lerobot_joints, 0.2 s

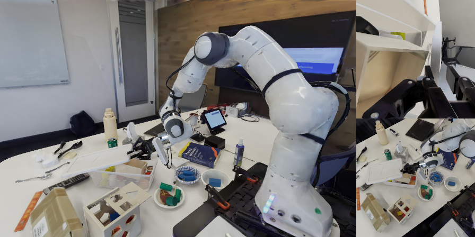R joints -4 50 6 -109 113 128 -69, 648 181 160, 49 77 -40, 27 30 91, 25. Camera -98 560 650, 68 -65 -33, -68 -73 3
{"j1.pos": -3.8, "j2.pos": 49.9, "j3.pos": 6.2, "j4.pos": -109.5, "j5.pos": 113.5, "j6.pos": 128.2, "j7.pos": -69.1, "grip.pos": 29}

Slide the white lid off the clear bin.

{"j1.pos": -4.0, "j2.pos": 49.0, "j3.pos": 6.2, "j4.pos": -111.3, "j5.pos": 114.6, "j6.pos": 126.9, "j7.pos": -71.6, "grip.pos": 29}
